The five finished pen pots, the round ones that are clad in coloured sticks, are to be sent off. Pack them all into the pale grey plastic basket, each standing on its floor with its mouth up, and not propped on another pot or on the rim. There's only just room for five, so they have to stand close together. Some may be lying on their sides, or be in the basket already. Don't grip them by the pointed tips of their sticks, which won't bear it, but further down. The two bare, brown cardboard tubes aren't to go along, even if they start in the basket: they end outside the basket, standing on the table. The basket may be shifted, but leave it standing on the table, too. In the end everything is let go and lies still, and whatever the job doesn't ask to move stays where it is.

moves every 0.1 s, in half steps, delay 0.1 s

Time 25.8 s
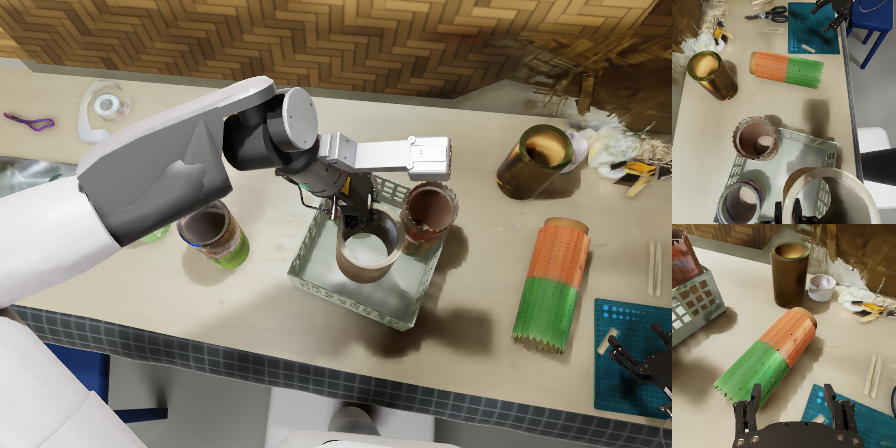C574 R623702262479557579597500526071e581678153 L515663304546589497491501400012e413600265

L416516684505438489490e470580510
L347548725500414491490e461604503
L286586708493408496490e460606491
L272602652489418504490e465590485
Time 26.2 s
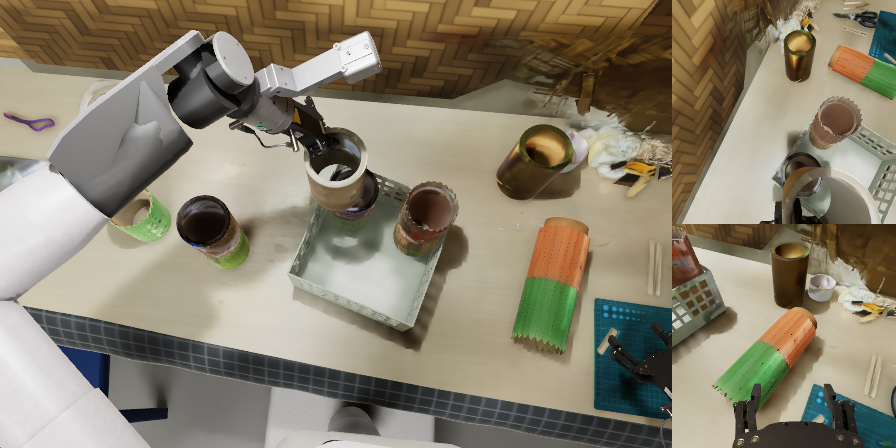C574 R623702262479557579597500526071e581678153 L487670344544587524543503410012e409613266

L330582580488444505490e477558484
L428536524493476501490e490524493
L487506504
hold
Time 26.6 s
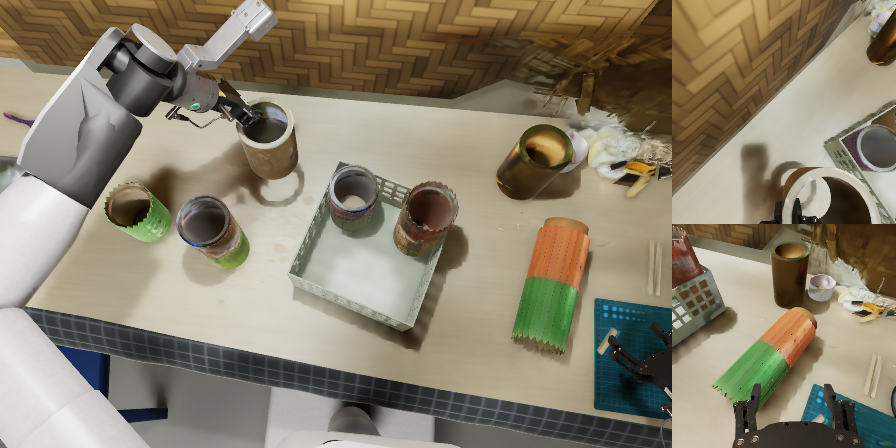C574 R623702262479557579597500526071e581678153 L466681354535589529563500423012e405623264

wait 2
L501504498
L504510496500500496490
L503538495
L499564497
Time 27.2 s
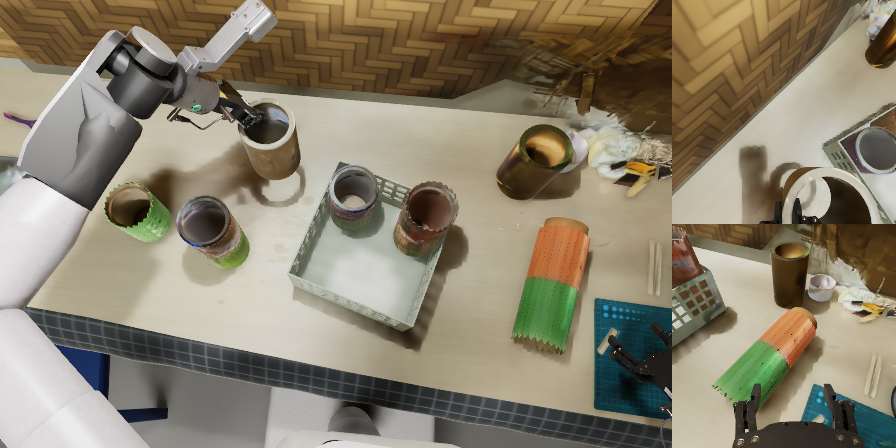C574 R623702262479557579597500526071e581678153 L467683355537588530563499423012e405624264

L500578496
L500552496
L499552497e503506504
L502564501e506510505
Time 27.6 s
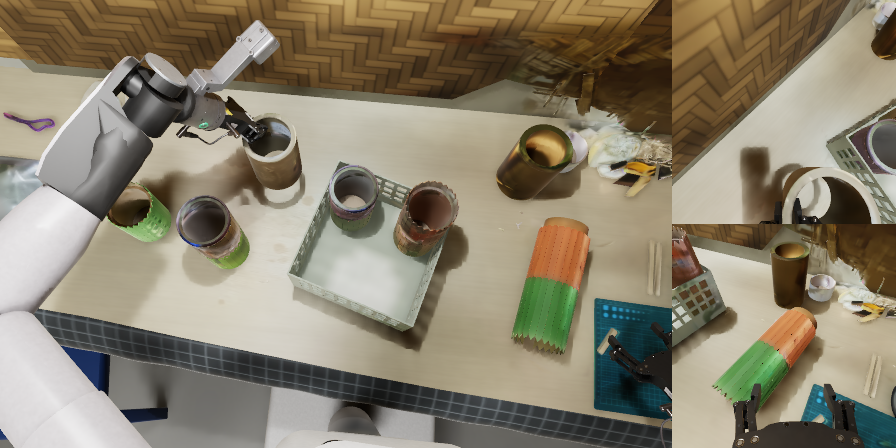C574 R623702262479557579597500526071e581678153 L467695354538588529563499423012e405629264

L497578496
L500554496
L502554496
L502562501
